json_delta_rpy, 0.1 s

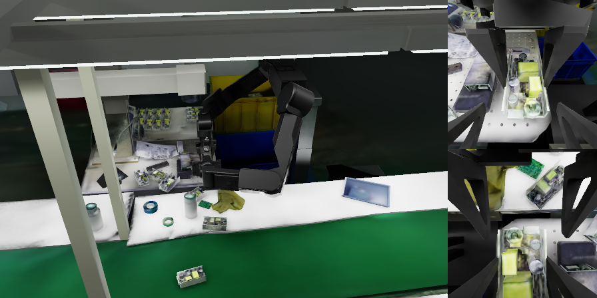R 379 99 103, 1 46 -89, 100 0 1, 49. L 383 142 100, 1 -90 -43, -100 -1 -1, 85. Camera 455 1631 1210, -9 -82 -56, -99 10 0

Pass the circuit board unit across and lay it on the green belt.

{"right": {"grip": 0.05}, "left": {"position": {"x": 0.0, "y": -0.2, "z": -0.5}, "grip": 0.86}}
